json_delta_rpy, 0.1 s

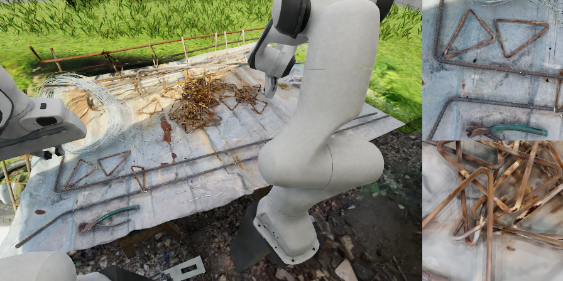R 534 -593 88, 13 8 -99, 84 -53 6, 19. L 309 259 289, 0 0 -100, 1 -100 0, 16. Camera -123 0 708, 58 -25 -77, -39 -92 1

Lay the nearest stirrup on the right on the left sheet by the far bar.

{"right": {"position": {"x": 0.9, "y": 1.4, "z": -12.8}, "rotation": {"roll": 0.7, "pitch": 0.0, "yaw": -0.6}, "grip": 0.29}, "left": {"grip": 0.21}}
